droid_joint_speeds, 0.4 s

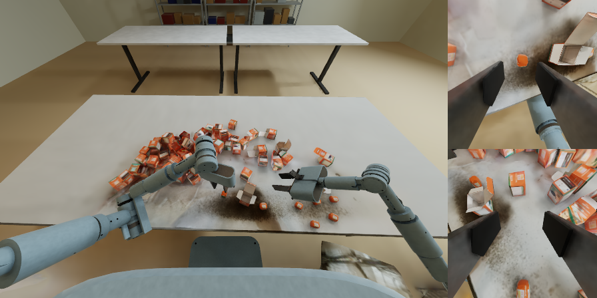R joints 127 -46 -106 -116 68 78 -17, 437 -250 110, 36 53 -77, 79 -61 -5, 65. L joints -136 -100 155 -104 -30 115 -57, 416 20 103, -3 -13 -99, -39 -91 13, 48. Base. Camera 170 2 717, 60 0 -80, 0 -100 -1

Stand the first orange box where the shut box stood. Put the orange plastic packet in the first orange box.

[0.57, -0.20, 0.05, 0.08, -0.34, 1.22, 1.35, 0.26, 0.03, -0.03, -0.03, 0.00, 0.03, 0.02, 0.02, 0.47, 0.000, 0.000, 0.003]
